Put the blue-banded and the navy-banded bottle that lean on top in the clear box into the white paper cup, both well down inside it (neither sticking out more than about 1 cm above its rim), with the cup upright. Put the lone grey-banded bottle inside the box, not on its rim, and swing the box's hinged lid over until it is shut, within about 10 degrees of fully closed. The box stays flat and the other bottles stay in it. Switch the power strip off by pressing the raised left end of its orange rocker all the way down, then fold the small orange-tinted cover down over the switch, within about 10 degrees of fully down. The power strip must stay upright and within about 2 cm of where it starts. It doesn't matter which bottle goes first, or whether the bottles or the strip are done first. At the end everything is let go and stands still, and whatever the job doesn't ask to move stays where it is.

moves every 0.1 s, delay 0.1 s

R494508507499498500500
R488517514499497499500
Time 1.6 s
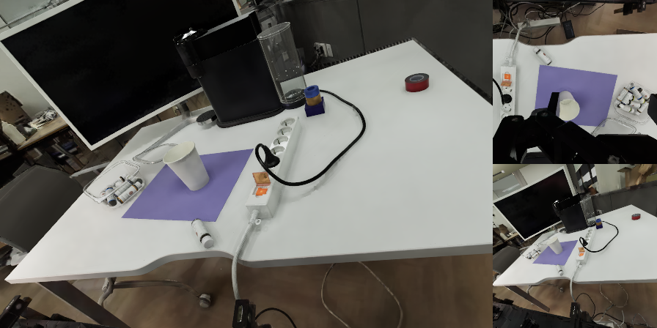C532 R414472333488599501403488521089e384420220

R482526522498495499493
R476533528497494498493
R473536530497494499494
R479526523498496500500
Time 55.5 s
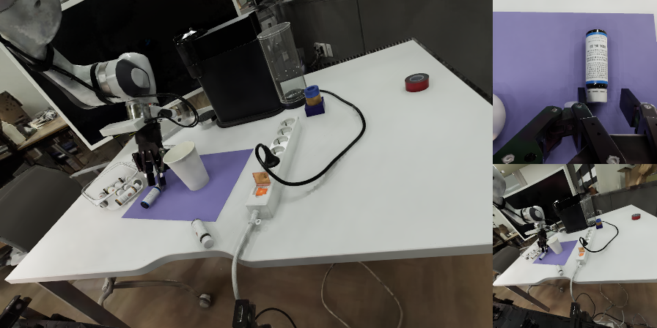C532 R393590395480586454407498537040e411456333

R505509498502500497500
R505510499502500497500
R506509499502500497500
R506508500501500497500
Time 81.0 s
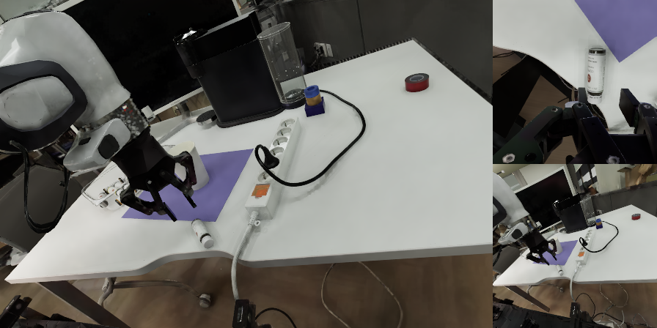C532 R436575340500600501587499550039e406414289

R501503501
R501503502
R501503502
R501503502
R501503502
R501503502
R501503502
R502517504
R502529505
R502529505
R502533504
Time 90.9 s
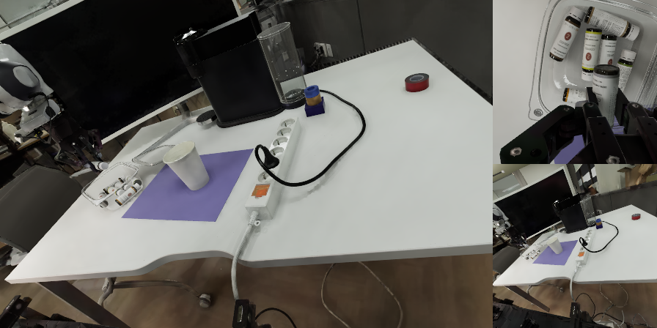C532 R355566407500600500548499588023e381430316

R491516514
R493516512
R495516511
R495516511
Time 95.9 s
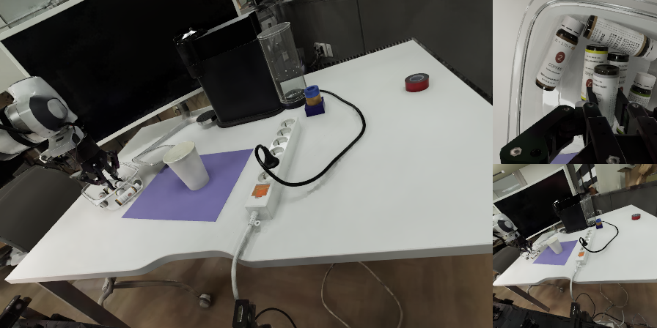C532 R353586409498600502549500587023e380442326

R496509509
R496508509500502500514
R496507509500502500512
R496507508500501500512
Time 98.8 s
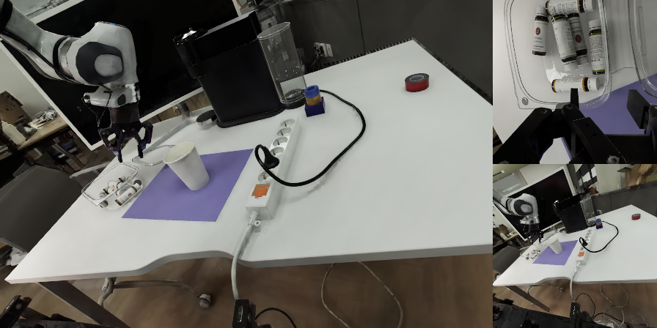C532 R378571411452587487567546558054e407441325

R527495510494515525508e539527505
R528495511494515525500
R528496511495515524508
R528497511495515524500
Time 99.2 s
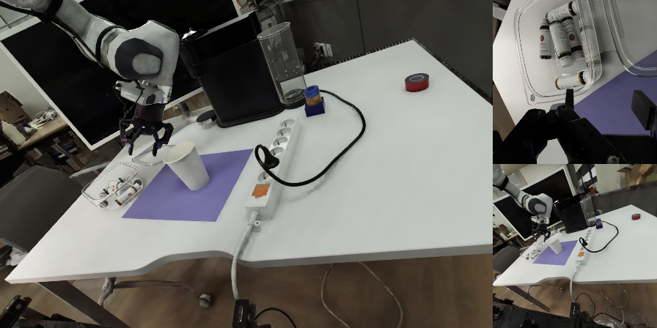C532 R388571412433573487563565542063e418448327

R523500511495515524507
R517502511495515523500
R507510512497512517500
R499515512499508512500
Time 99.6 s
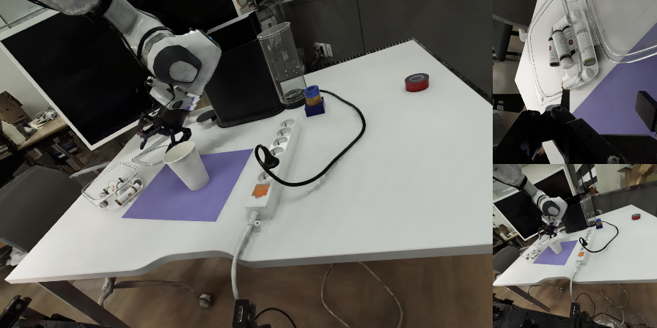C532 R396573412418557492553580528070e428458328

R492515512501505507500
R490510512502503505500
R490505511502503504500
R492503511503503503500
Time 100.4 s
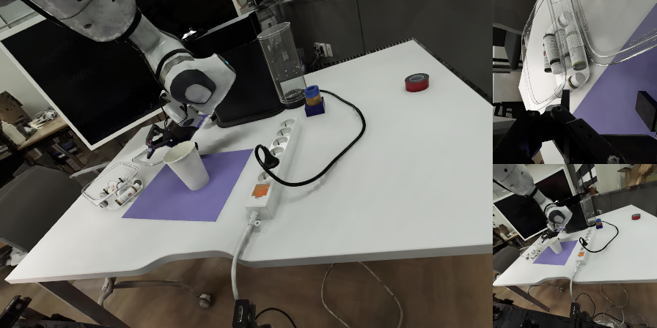C532 R394582412414551493548584524070e431467330

R493504510503503501500
R495502510503503501500
R496499510504503501500
R497496510504503502500
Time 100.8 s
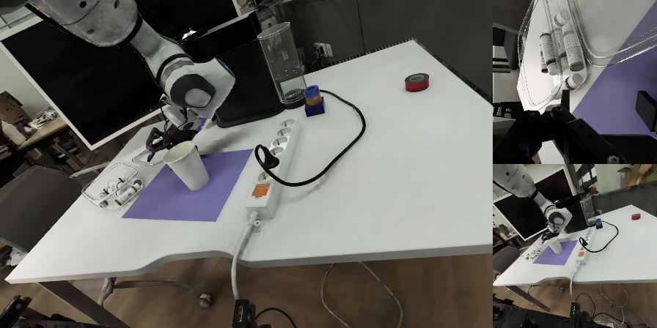C532 R393584412414551493548584524070e430468331

R498495510504503502500
R498495510504503502500
R498496509503503502500
R498496507503503501500
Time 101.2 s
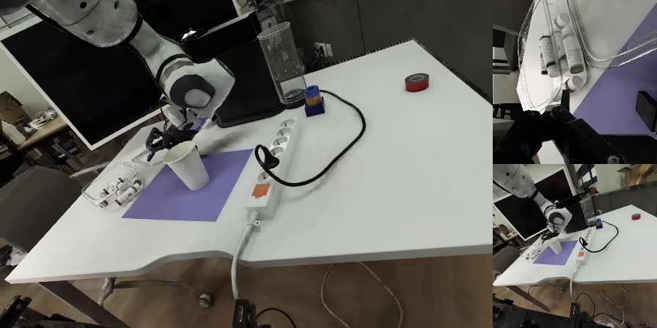C532 R392584413414551494548584524070e430469331

R499497504502502501500
R500498501
R501499499
R501500498
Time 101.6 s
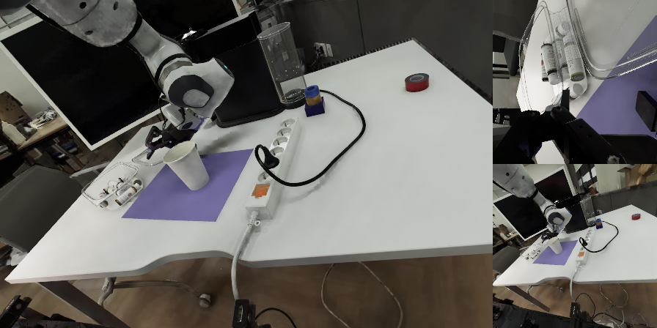C532 R392583415414550497548584525070e430469331

R500500497
R499500497
R498500498
R498500498
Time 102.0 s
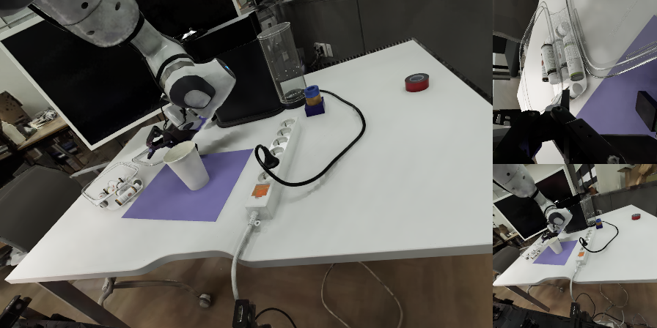C532 R392583415413550497548584525070e431469330

hold
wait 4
R494502502
R486506505500501499500
R479506508
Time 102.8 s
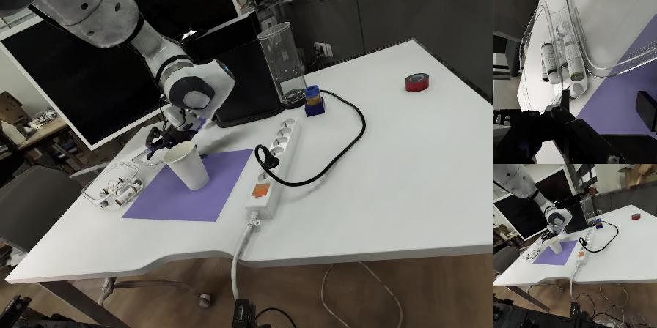C532 R391583415413550498548584525070e431469331

R474506510
R475505510
R478504510
R486504508
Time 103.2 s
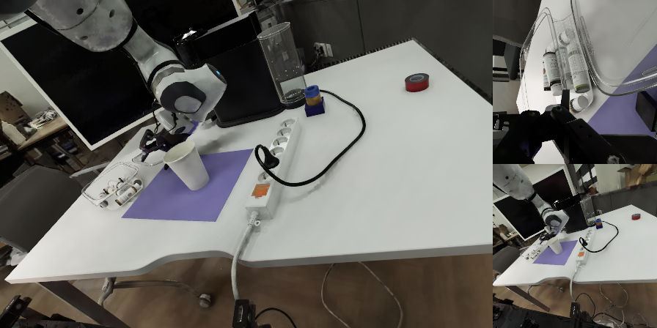C532 R385584417413550498548584526070e429469332

R492504506
R498503504
R500503503
R501498504
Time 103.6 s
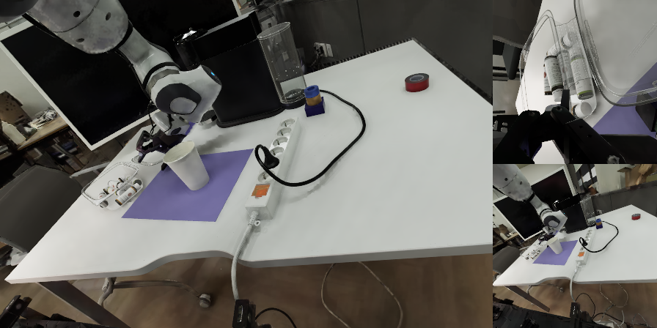C532 R382584418414550498548583527070e427469332

R502493505
R503489506
R504484506
R505478507500501500500
R506474507501501500500
R505471505502501501500
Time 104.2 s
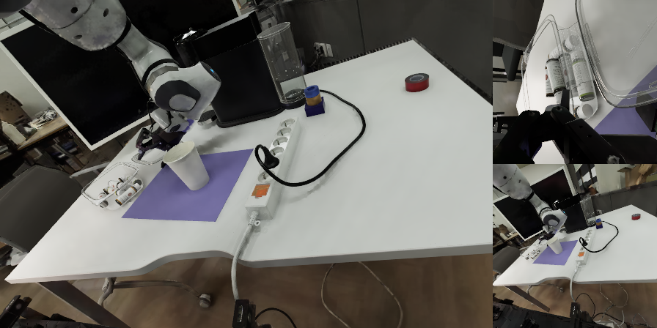C532 R383582420414551499549583527070e427467332

R505470503502500501500
R505470500506500500500
R505471499509500499500
R505470499514500497492
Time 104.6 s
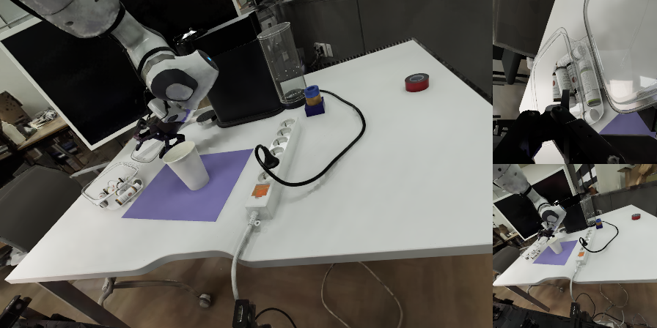C532 R385575422414551502549582530070e427463330

R505470499517500496492
R503468497520500494488
R502467495522499492495
R499466491523499490491
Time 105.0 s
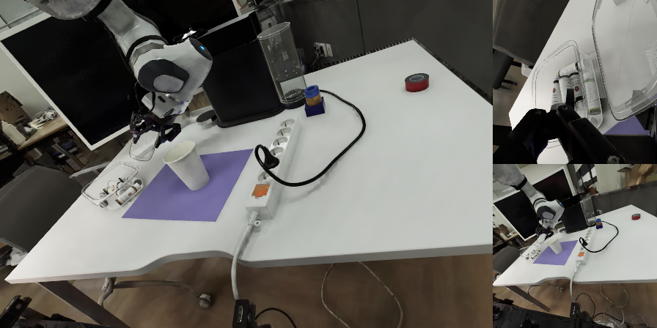C532 R386568424416552513552573545059e428455326

R496466488523499489495
R493467484523499488491
R491468481523498487495
R489471478523497487489e478454470
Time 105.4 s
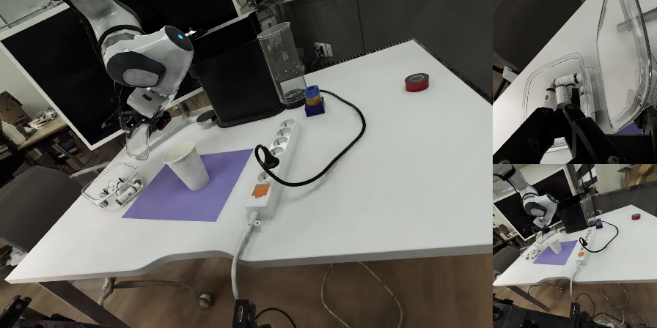C532 R385559424421555526558554561050e426443319

R488474476523495487494e477458471
R486478474522493486488
R485481475522492486494
R484486477522490487495
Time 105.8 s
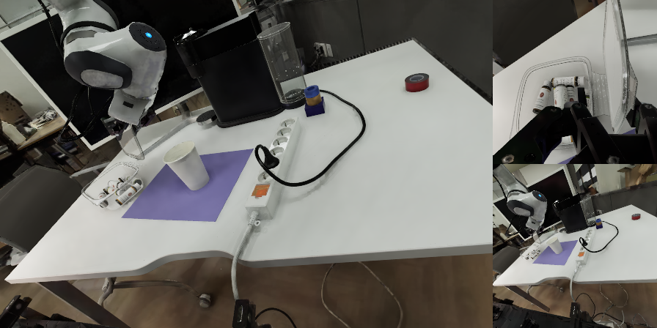C532 R380554418426557536560531574038e421433313

R484491479521488488500
R485496482521487488500
R485499486520486489500
R484502488520485489507
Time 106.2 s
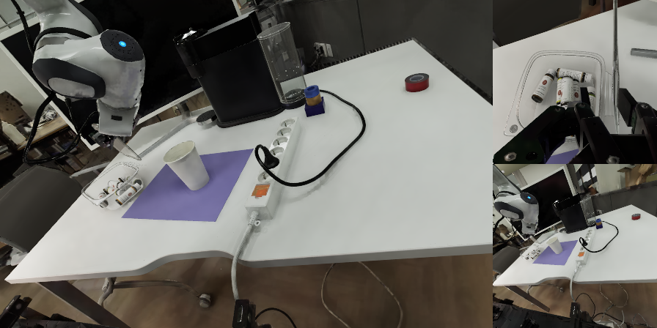C532 R375555410429558540553506585035e419428309

R483504490520485490507
R482509491519486491518
R480515492519486491512
R481519495516488493519
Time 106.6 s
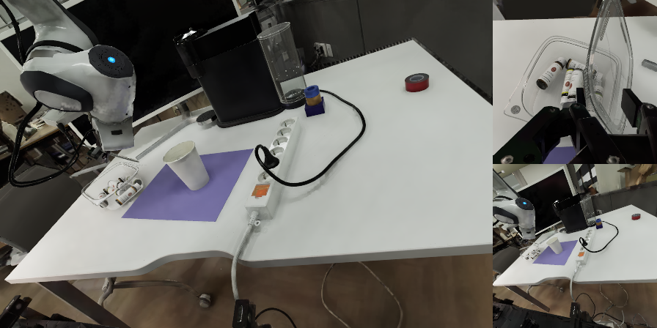C532 R370559404430559540538484591049e418428309

R482522499514490494509
R485524504511492497516
R487525507510494498508
R490523510508496499512
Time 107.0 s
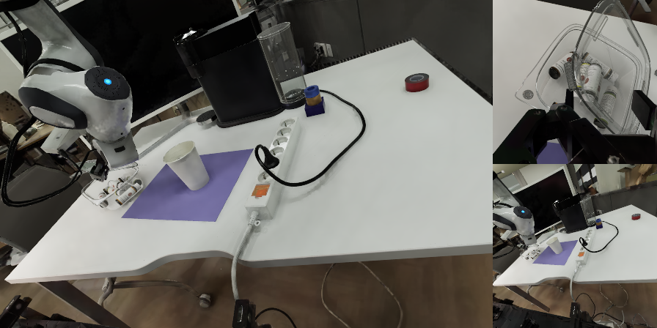C532 R366567399430560539526471592067e420431311

R494520513507497499505
R497515516505499500507
R500511518504500501500
R503509518503501501500
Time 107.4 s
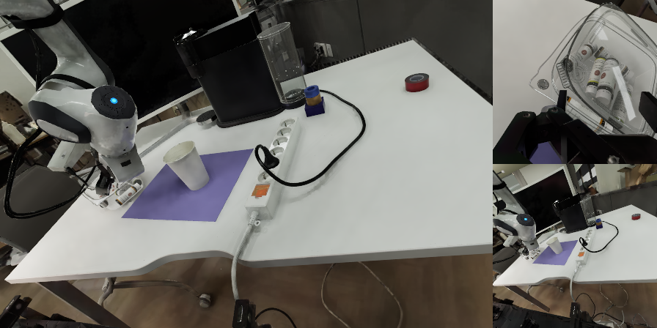C532 R365573396429559539522466592076e423436315

R504508517503501501500
R508506514503501501505
R510504511503501501505
R514499509503501502506
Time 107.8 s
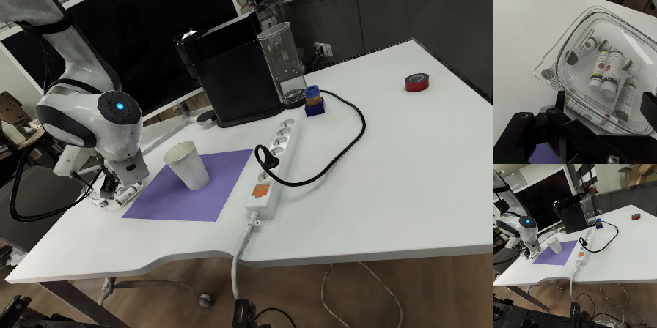C532 R367576395430560539522466591080e425438316

R515495506503501502500
R519483501503500503500e497487488
R522473495503499503500e494477480
R524465492503499502505
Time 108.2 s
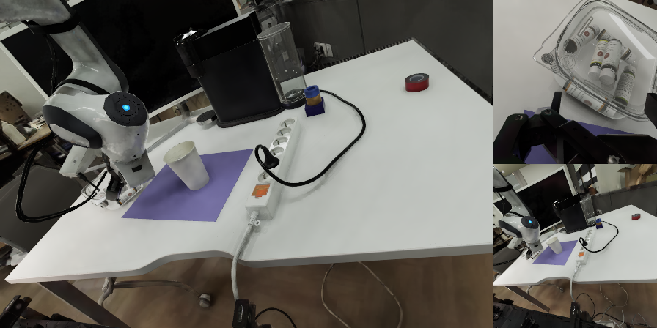C532 R371577395430559540524466591084e426437314

R524459489502498501505
R516465491501498501505
R508473495
R501481498500497501500
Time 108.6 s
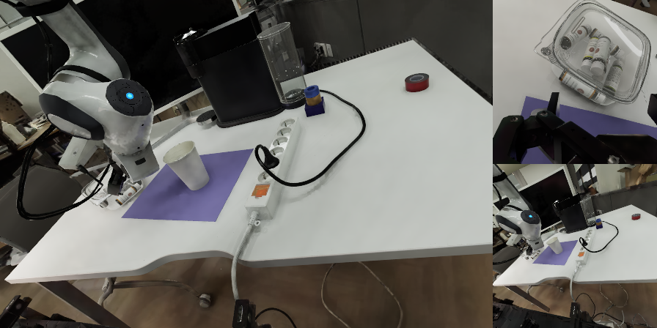C532 R378571392431558543525464590089e425432309

R497486501500497502500
R497489503500497502500
R497489504500497502500
R499490505
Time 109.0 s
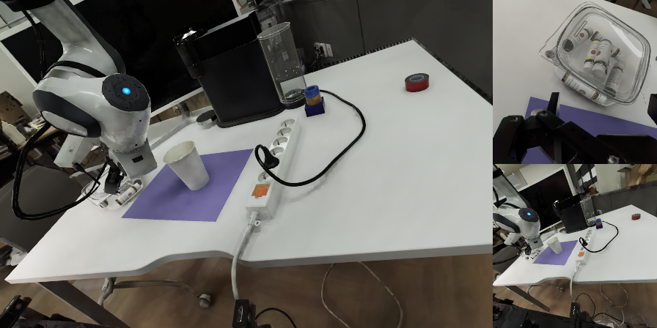C532 R378569390430558541524465590089e423429307

R501491506
R502494506
R502498504
R501501503
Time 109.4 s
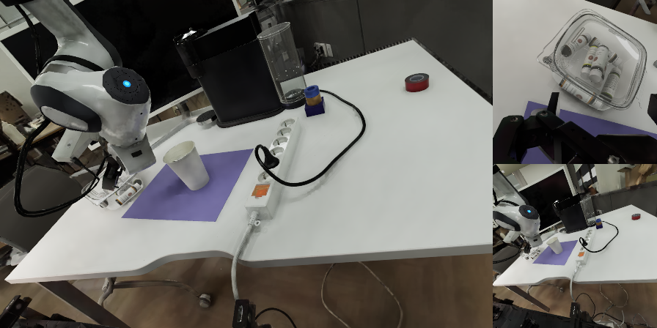C532 R378566391429558540523465591089e422428306

R500503502
R499503502
R498503502
R498502502
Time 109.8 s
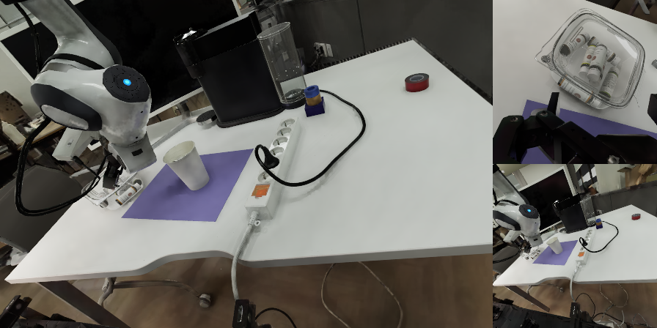C532 R379566391429558540523465591089e422428306

R499502501
R500503501
R500503501
R500503501
R500502501
R500502501
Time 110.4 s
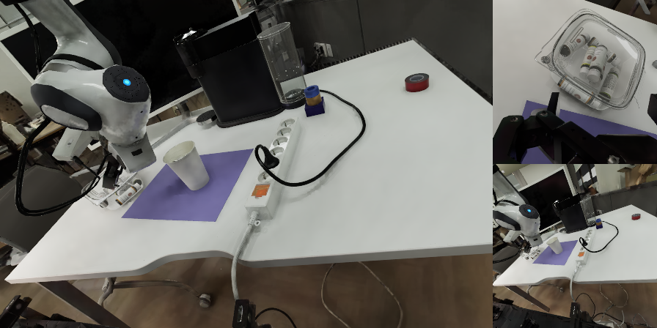C532 R378566392429558540523465591089e422428307

hold
hold
hold
hold
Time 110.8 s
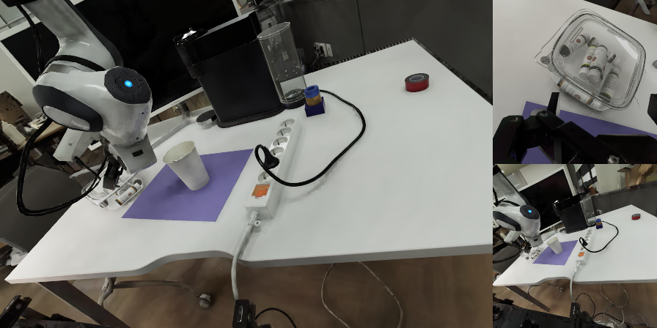C532 R378567392429557540523465591089e422429307

hold
hold
hold
hold
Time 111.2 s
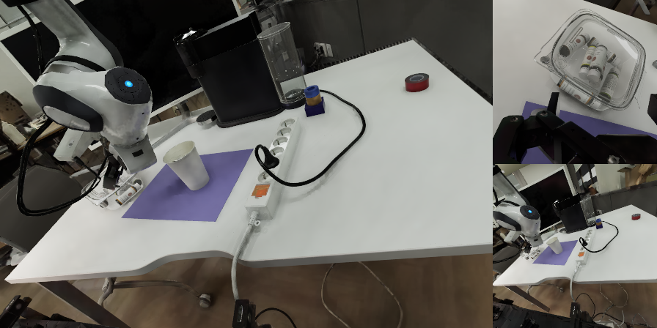C532 R378567392429557540523465591089e422429307

hold
hold
hold
hold
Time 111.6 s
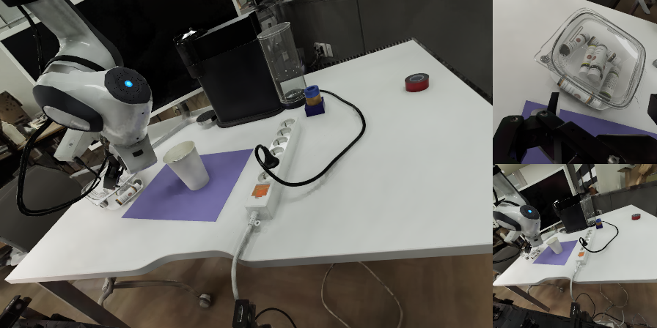C532 R378567392429558540523465591089e422429307

hold
hold
hold
hold
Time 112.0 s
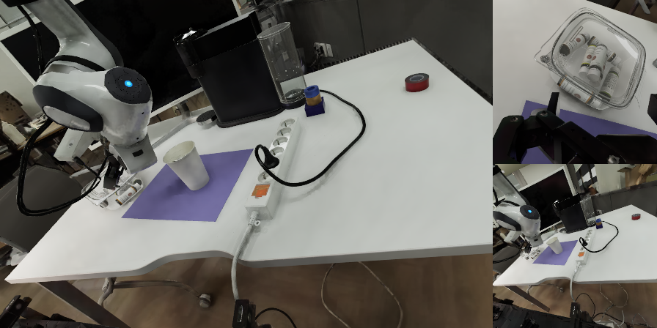C532 R378567392429558540523465591089e422429307

done
